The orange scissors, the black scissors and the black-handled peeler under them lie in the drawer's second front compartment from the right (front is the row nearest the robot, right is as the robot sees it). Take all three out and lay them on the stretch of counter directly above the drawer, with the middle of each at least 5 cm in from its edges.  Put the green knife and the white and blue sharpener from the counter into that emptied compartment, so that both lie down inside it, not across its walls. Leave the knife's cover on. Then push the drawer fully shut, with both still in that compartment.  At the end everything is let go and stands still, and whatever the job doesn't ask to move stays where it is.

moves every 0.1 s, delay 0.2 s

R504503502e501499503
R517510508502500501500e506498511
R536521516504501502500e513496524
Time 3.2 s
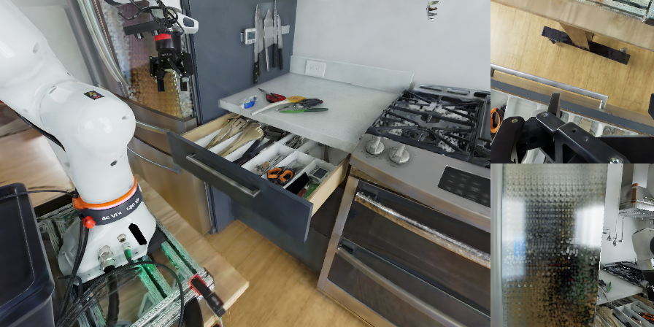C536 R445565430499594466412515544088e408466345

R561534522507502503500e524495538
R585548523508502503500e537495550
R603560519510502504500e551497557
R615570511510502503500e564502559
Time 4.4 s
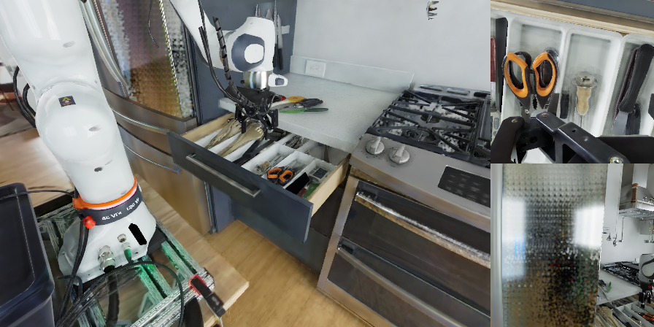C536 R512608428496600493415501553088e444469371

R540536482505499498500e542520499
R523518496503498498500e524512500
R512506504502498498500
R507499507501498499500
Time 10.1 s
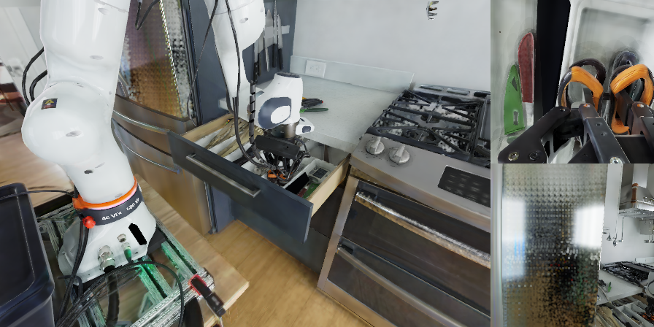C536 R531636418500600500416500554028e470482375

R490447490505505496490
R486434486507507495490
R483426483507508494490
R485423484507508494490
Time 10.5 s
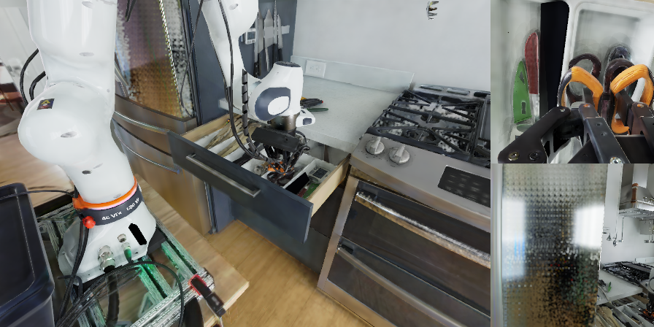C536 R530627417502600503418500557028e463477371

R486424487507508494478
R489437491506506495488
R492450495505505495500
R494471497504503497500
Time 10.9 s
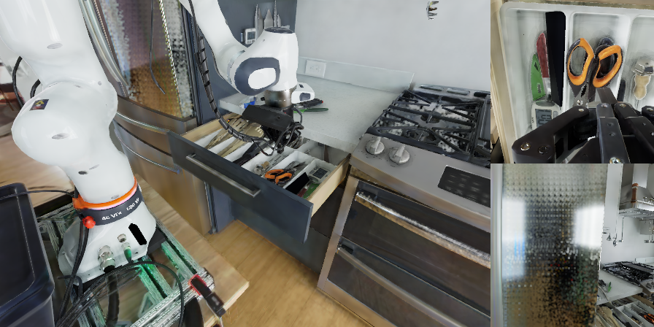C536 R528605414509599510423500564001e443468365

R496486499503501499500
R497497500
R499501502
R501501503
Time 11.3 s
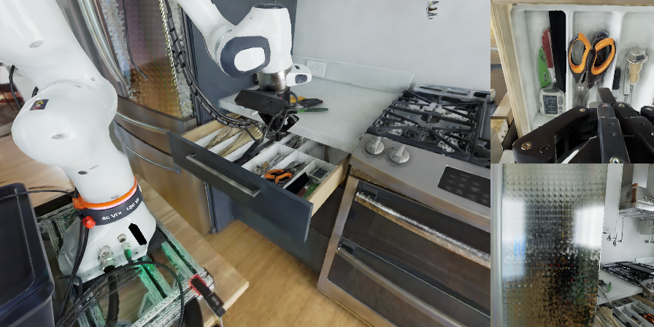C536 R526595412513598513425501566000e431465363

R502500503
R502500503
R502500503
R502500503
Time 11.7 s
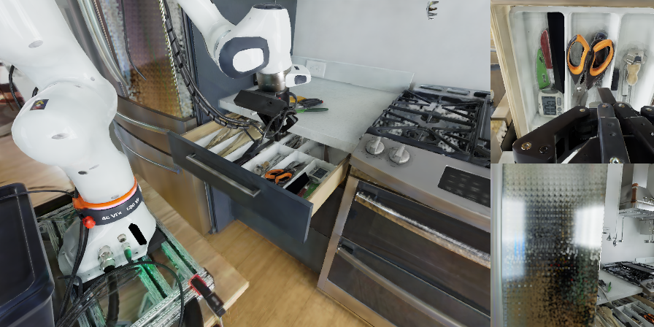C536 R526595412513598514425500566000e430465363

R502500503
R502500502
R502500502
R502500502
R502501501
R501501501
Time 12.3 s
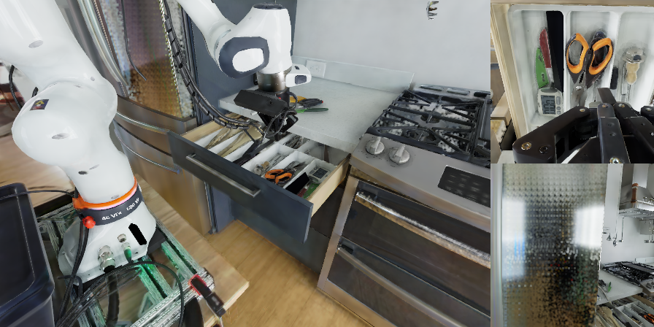C536 R526595412513598514425500566000e430465363

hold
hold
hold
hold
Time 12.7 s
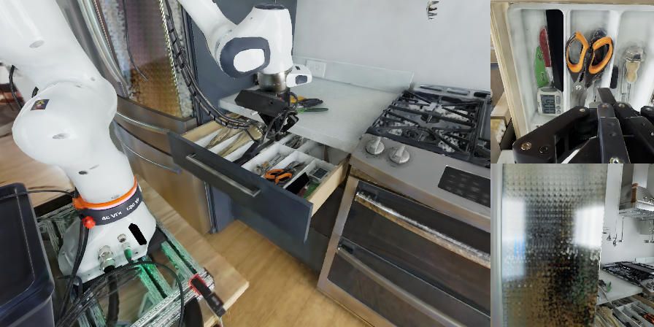C536 R526595413512598515425500566000e431465363

hold
R501510501498503501537
R502520502496505502537
R504534504494508503534
R506545506492509503524
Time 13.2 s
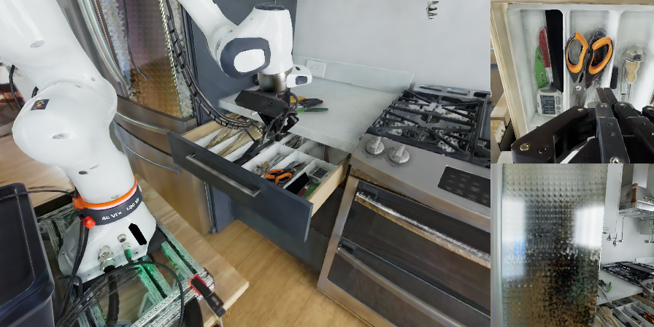C536 R526596413512598514426499567008e433465363

R508545507493509503514
R510544508494509502505
R511539508495509501500
R511533508496508500500
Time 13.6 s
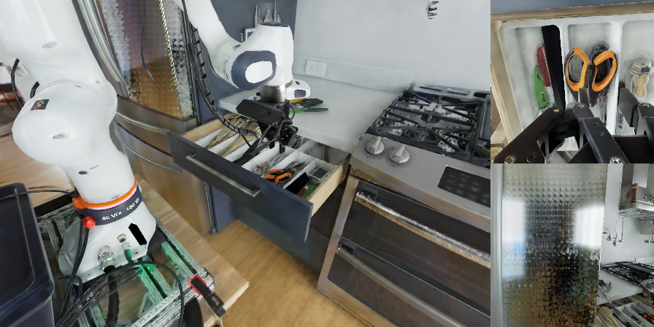C536 R525607413507600505431501572036e442467365

R510527507497507500500
R508522507498505499500
R507514506499504498500
R506512506499503498500
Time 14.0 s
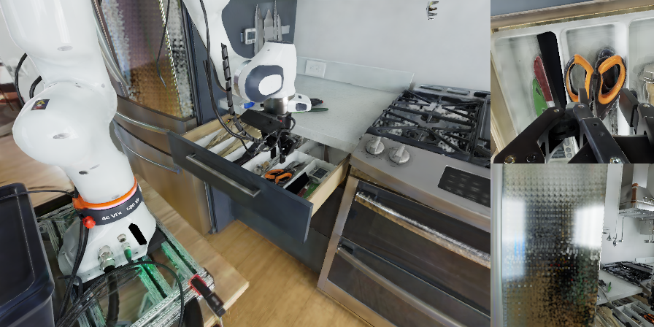C536 R527617414504600500436503577037e453471368

R505510505499503498500
R504510505498503498500
R504511505498502498500
R503511505498502498500
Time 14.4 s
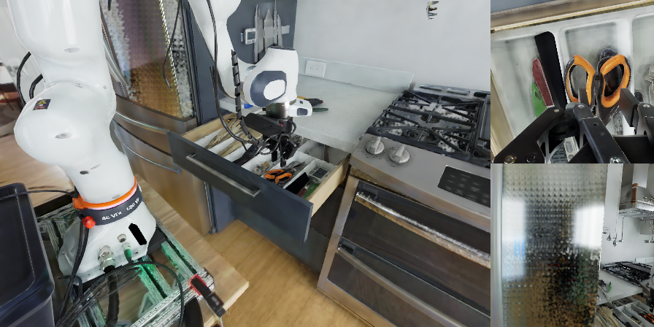C536 R528620415503600499438503579037e457473369

R503510504499502499500
R503507503
R503504503
R503502502
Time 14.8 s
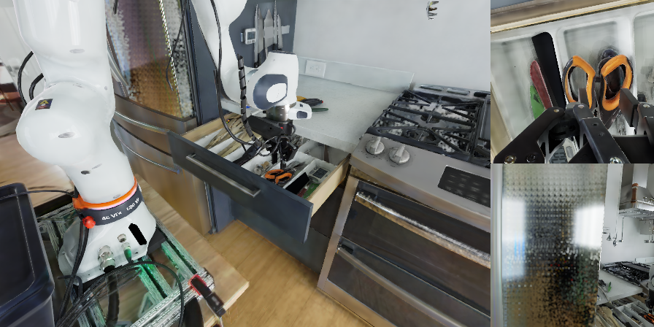C536 R528623415502600497439504579037e460475370

R502501502
R501500502
R501500502
R501500502
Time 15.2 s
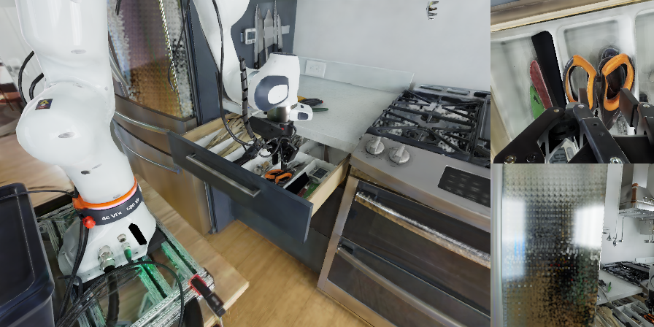C536 R528624415502600497440504580037e461475370

R501501503
R500501503
R500501502
hold
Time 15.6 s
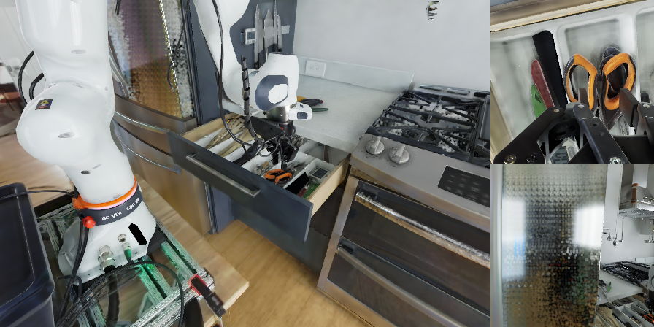C536 R529623415503600496440505580037e461475370

hold
hold
hold
R499508499500500497500
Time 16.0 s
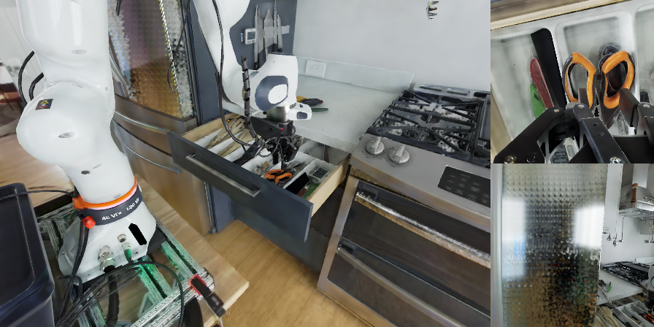C536 R529624416504600497440505580037e461475371

R499517499501500494500
R497516498501500495500
R496519497
R498517497
R500516497
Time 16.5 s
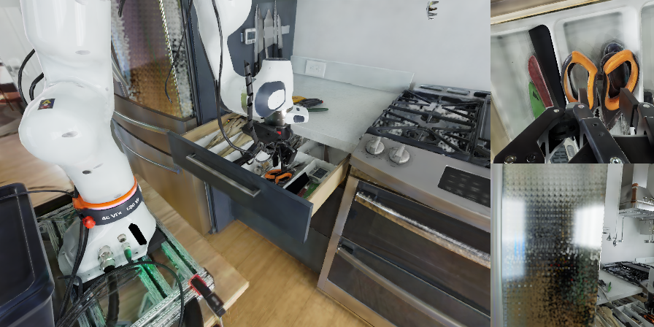C536 R529627416508600498440507580037e463477372

R501513497
R502511498
R503509498
R504509499
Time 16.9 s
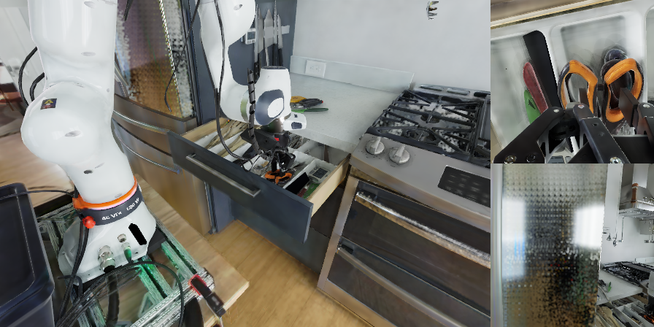C536 R528632416509600498440507580037e466479373

R504509499
R505510499
R505508499
R505505500
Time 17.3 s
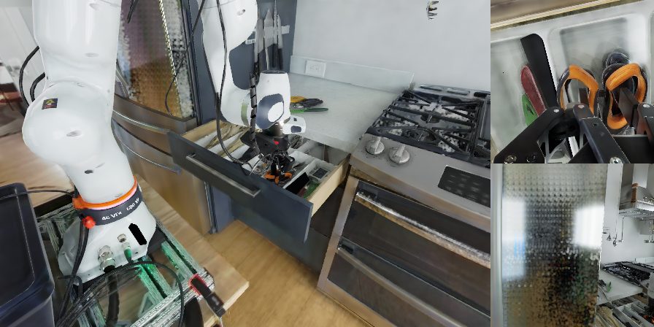C536 R528635416509600498440507580037e467480374

R505503500
R504501500
R504500499
R504500499
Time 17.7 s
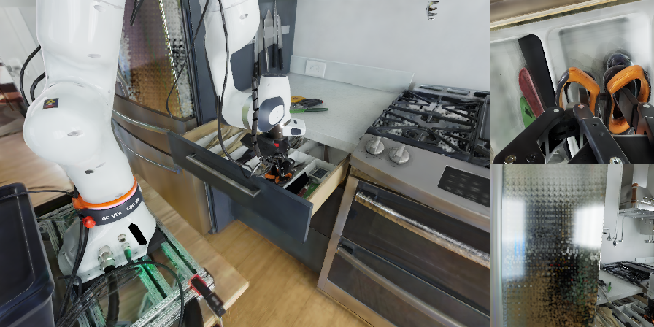C536 R528636416509600498440507580037e469481375

R503500499
R502500499
hold
hold
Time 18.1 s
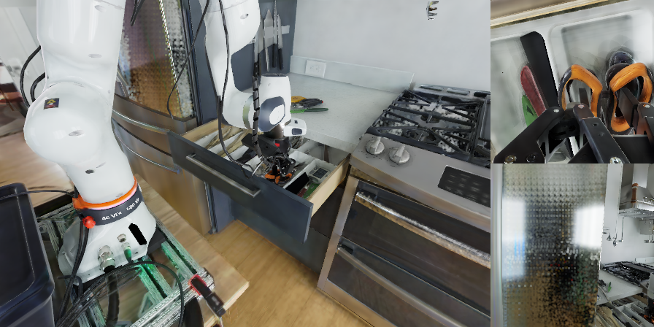C536 R529636415509600498440507580037e469481375

hold
hold
R500500500500500500463
R500500500500500500463
R500500500500500500467
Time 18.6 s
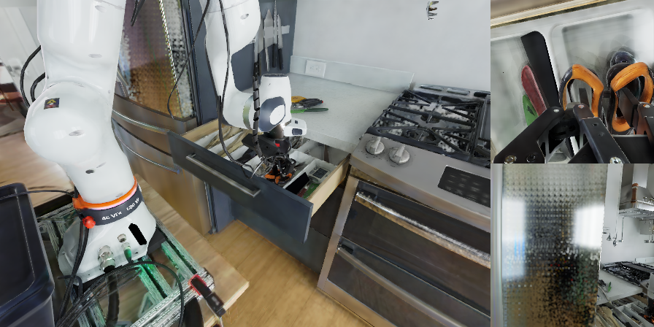C536 R529636415509600498441507580035e469481375

R500500500500500500471
R500500500500500500471
R500500500500500500471
hold
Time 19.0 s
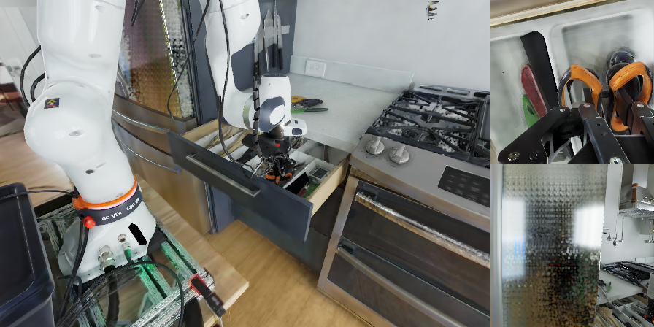C536 R529636415509600498440507580028e468481375

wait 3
R499490499
R499480499501499500490
R496460496503496499490
R493443493505493499490
R488427487506490499490
R483418481505489498490
R481416480505488498490
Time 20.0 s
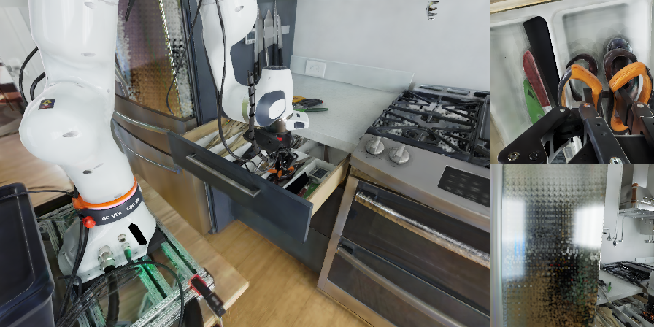C536 R531629417511599503438504578028e464478372

R479418481504487498490
R480432485503488498490
R482445488502490498490
R483467490501494499490
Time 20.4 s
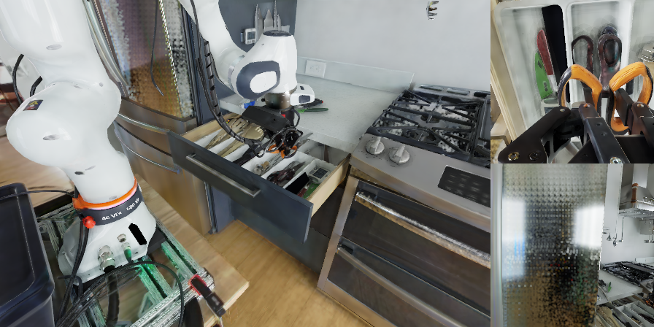C536 R531606415512599512430500572028e446468365

R485483492501496501490
R486494494501497502490
R488498495
R489498496
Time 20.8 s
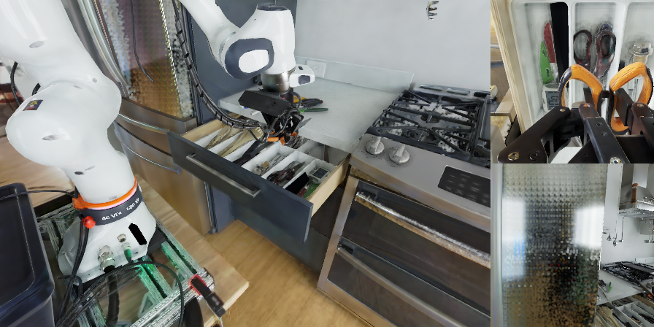C536 R529596414514598513426501568028e434465364

R490497496
R492496497
R495496497
R497497498
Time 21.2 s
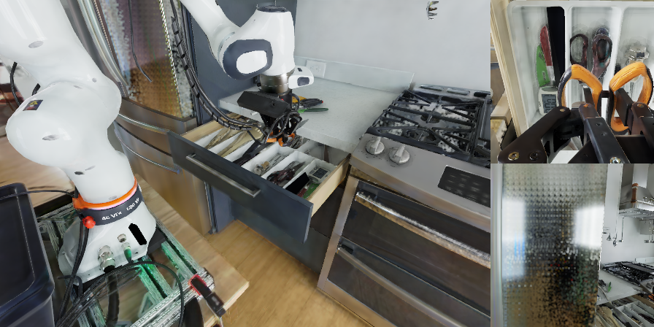C536 R527596413512598514425500567028e433465364

R499498498
hold
hold
hold
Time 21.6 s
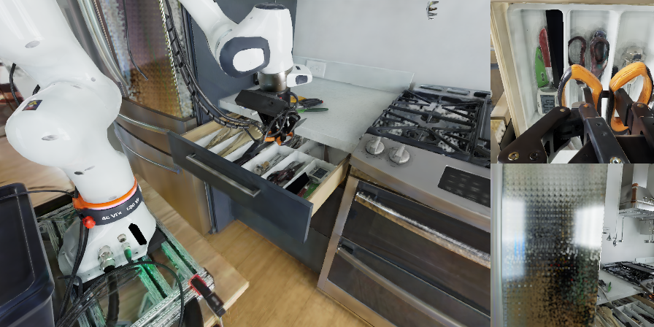C536 R526595412512598515425500566028e430465364

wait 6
R512502508
R522502515500498500490
R535502522
R544504526500496500490
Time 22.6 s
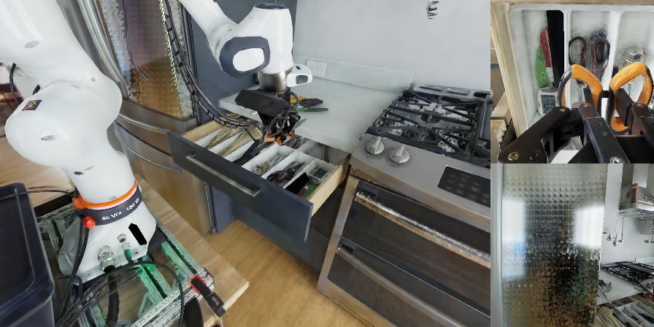C536 R527595413512598515425500566028e431465364

R549506528499497500490
R539507522
R539507523499498501490
R541507524500498501490
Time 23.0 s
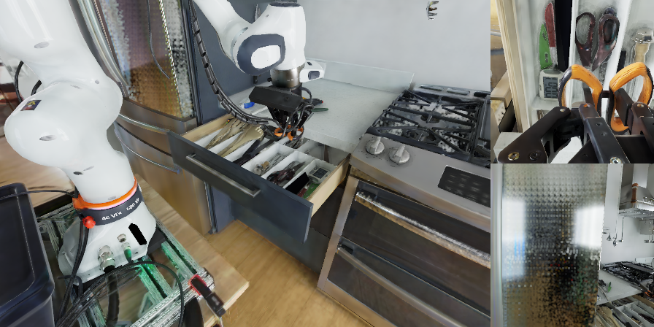C536 R536594419513598516422500563028e440467365

R546506526499497501490
R539506521
R541507522499498501490
R543508523
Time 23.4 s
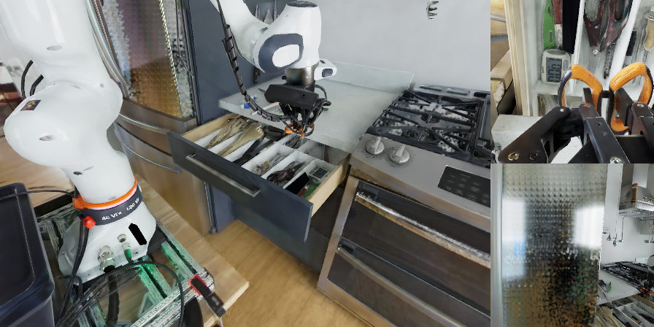C536 R546595426512598517420500560028e451470366

R547508525499498500490
R540508521
R540510523498498500490
R542510524498498500490
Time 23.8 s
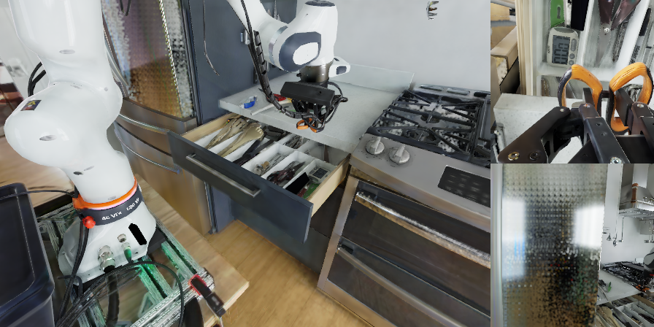C536 R557594432512598518418499558028e460474367

R546510527498497500490
R540510523498498500490
R542511523497498500490
R544512524497497500490
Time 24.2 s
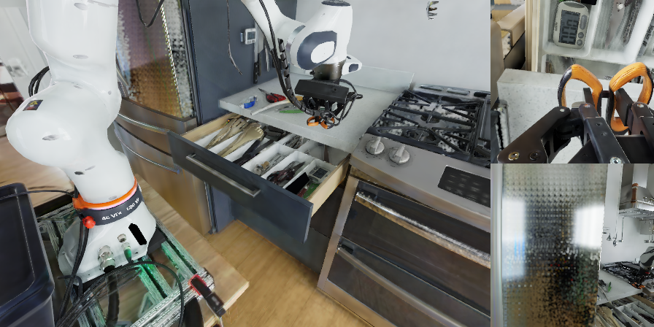C536 R566594438511598519416498555028e469480368

R548511527497497499490
R541512522497498499490
R542513523497497499490
R544514524497496499490
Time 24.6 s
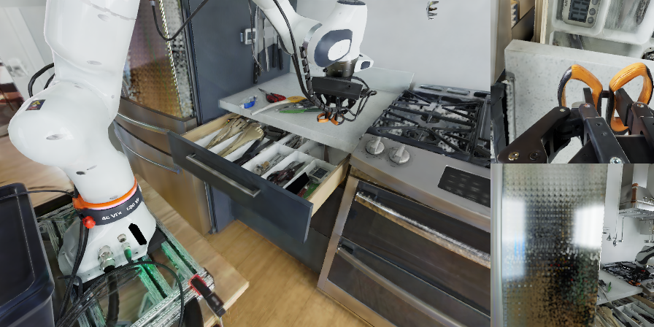C536 R577594444510597520415498553028e477487371

R548514527497496499490
R542514522496496498490
R540521523496497498490
R537525522496497498490
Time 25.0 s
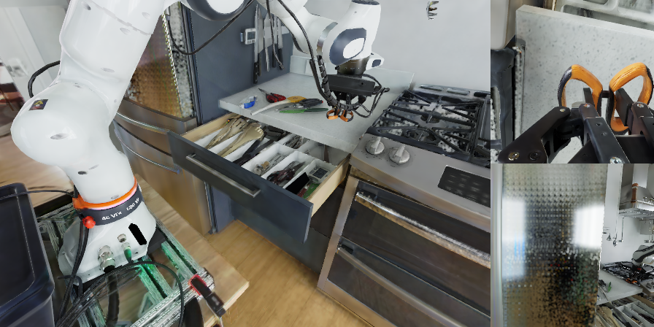C536 R587594451509597521414497550028e484496375

R534527521496497498490
R531527519496497498490
R528525516496498498490
R523524514496498497490
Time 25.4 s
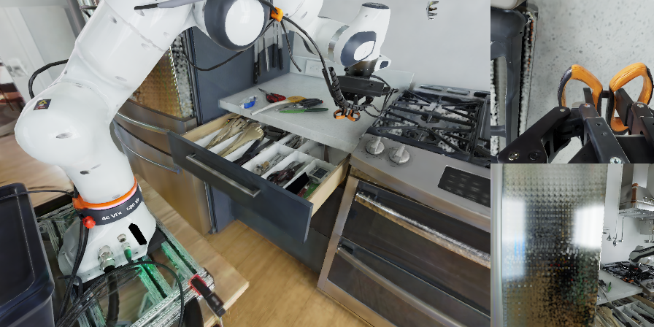C536 R595597456508597521413496548028e490507379

R519522511496499497490
R514522509496499497490
R512521508495499497490
R510520507495499497490
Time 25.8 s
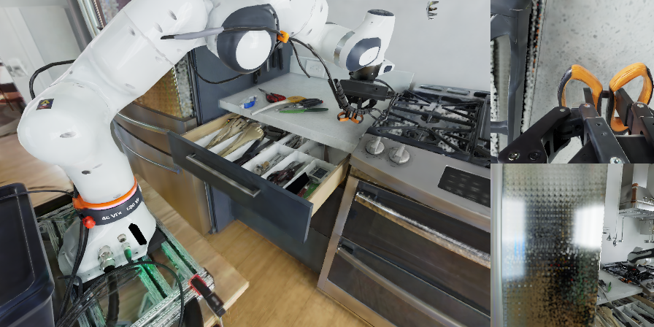C536 R599601459507597522412496548028e493516382

R509520506495499497490
R508519506495499497490
R507517504495499497490
R506515503495499497490
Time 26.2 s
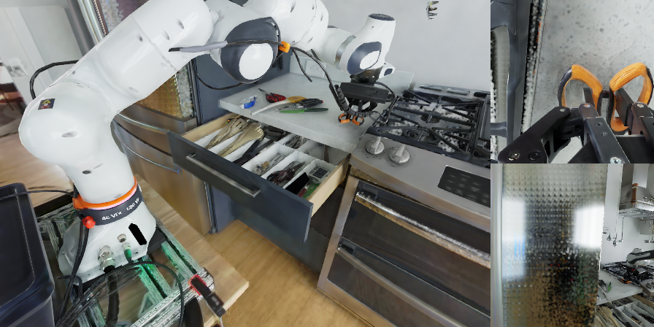C536 R601604461507597523412496548028e495521384

R504513502494499497490
R503512502494499497490
R503512502494499497490
R502511503496499498490
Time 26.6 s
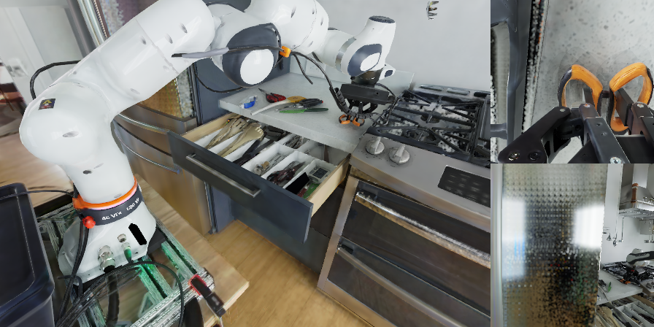C536 R602605461508597522412496548028e495523385

R502508502
R502504500
R502500498
R501500498
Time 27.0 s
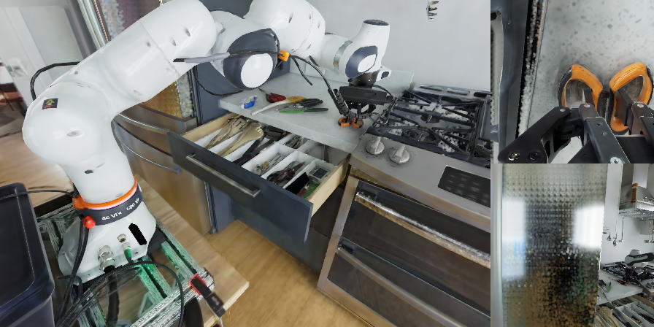C536 R602608462509598519411500546028e495526387

hold
hold
hold
hold
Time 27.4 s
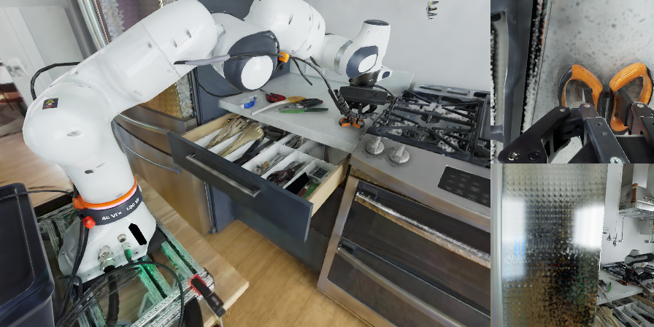C536 R603608462510598518412500547028e495527387

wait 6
R499500499500500500517
R499500499500500500517
R499500499500500500517
R498500499500500500510
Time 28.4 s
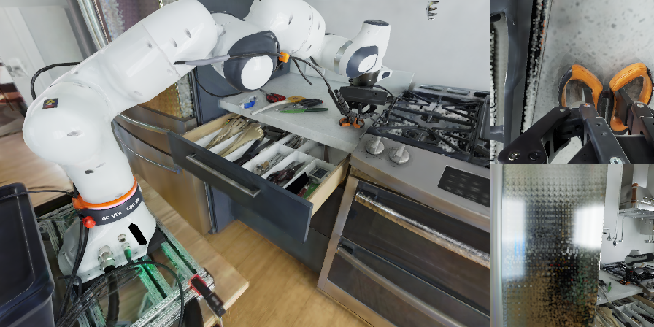C536 R603608462510598518412500547032e495527387

hold
hold
hold
R499498500
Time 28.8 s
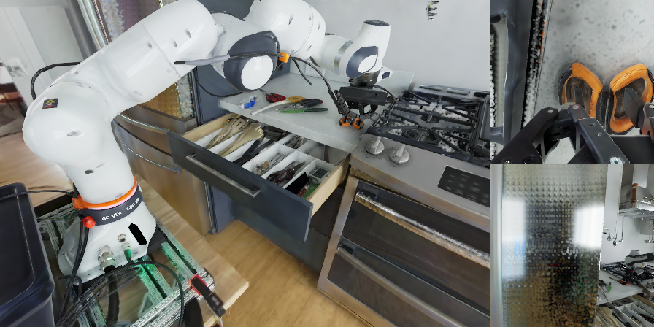C536 R603608461510598518412500547045e495526387

R500498501
R500498501
hold
hold
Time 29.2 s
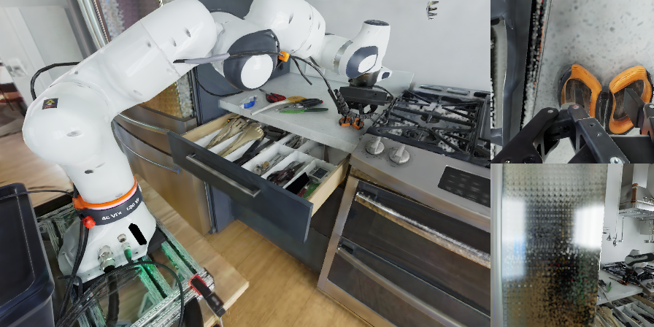C536 R603608461509598518412500547045e495526387

hold
hold
hold
hold
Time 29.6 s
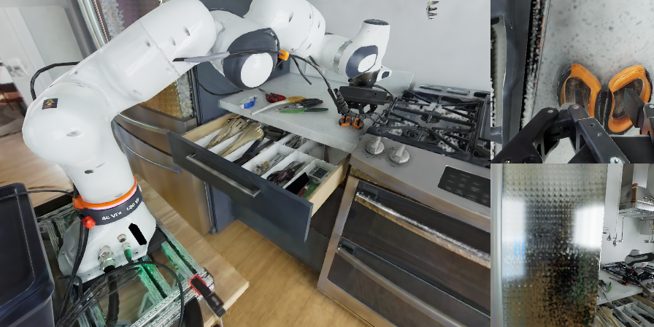C536 R603607461510598518412500547045e495525387

R499489498
R498479496
R485476488499501501500
R473477480498503502500
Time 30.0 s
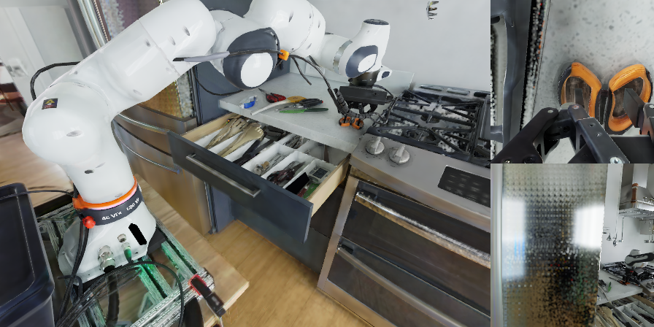C536 R603607461510598518412500547045e494524386

R471484480498503502500
R463491476497503503500
R457497474497504503500
R452500472497505503500
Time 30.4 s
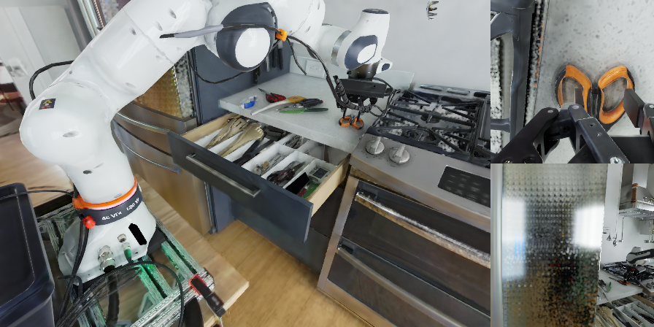C536 R599600458510598517413500549045e492514383

R461500477498504502500
R460499475498504502500
R459498474499504502500
R456498471499505503500
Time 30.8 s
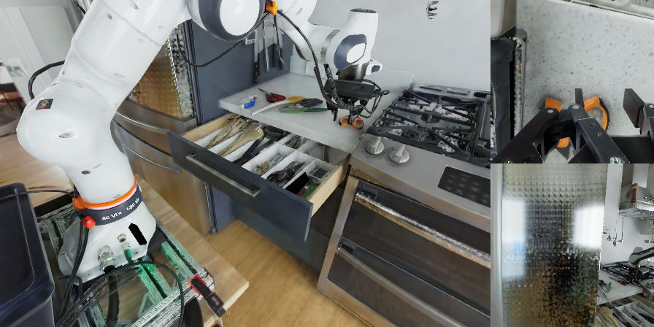C536 R588601452509599514414500552045e487501379

R466497478499505502500
R465497478500505502500
R463498478500506502500
R459499476500506503500
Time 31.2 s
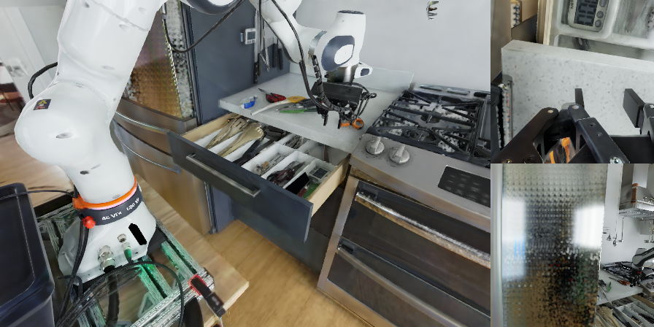C536 R577602445508599510416501554045e481492376

R468498481500505502500
R468500481500505502500
R467503480500506502500
R464507478500507502500
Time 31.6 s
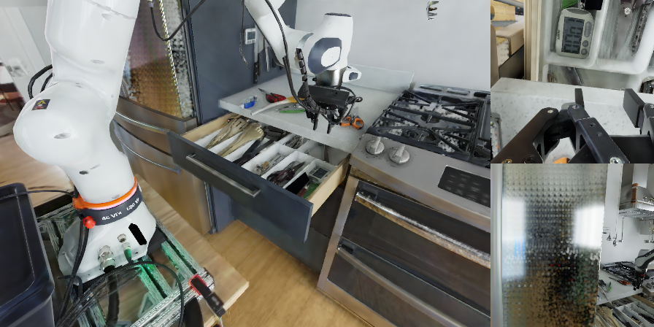C536 R567603439506600508418501557045e474485373

R473504483501506502500
R474507483501506502500
R474510482501507502500
R471515481500507502500
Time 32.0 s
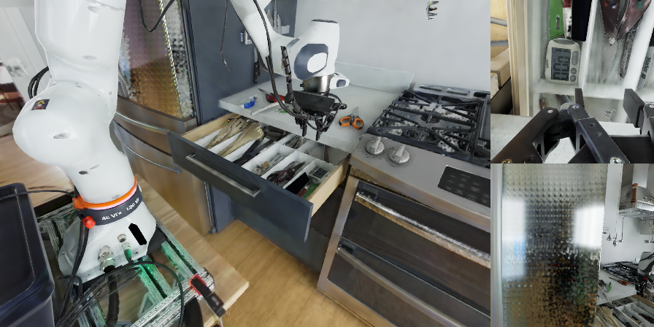C536 R556607433505600505420501560045e469481372

R479510485501506501500
R480512486500506501500
R480514485500506501500
R476518483500507501500
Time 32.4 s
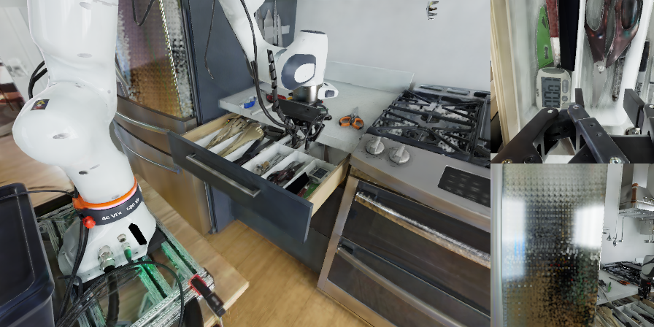C536 R547613428503600503423500564045e467479371

R484513487500505500500
R485513488499505500500
R487511489499505500500
R489510490499505499500
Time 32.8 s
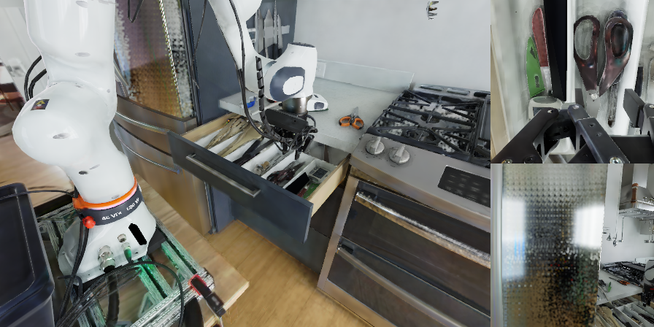C536 R538620423500600502426499567045e465478371

R491509490499504499500
R494507492499504499500
R500502495499503499500
R503500496
